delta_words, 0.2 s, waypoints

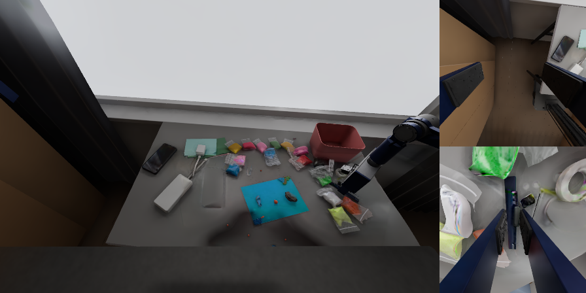R 482 629 335, -1 100 0, 77 1 63, 18. L -596 270 413, 0 98 18, 100 0 -1, 86. Base. Head 0 49. Camera 646, 0 75 66, 100 0 0

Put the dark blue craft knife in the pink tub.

R right 8 up 1 near 2 tipaway 0 close 9 L left 1 tipaway 0 E500499
